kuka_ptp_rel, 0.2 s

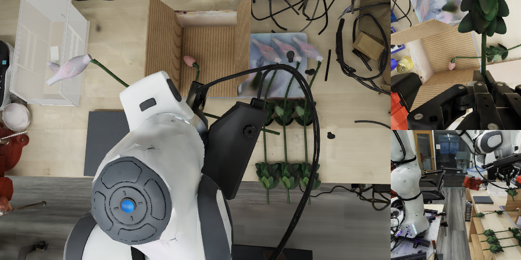R joints 8 -8 0 -135 -7 150 -55, 572 79 293, 39 -2 -92, -86 35 -37, 7. Camera 469 -8 865, 12 15 -98, 2 -99 -15

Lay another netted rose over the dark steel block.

PTP_REL {A1 1.93, A2 3.74, A3 2.00, A4 4.69, A5 -4.39, A6 -1.22, A7 -7.86}
GRIP(6.3)
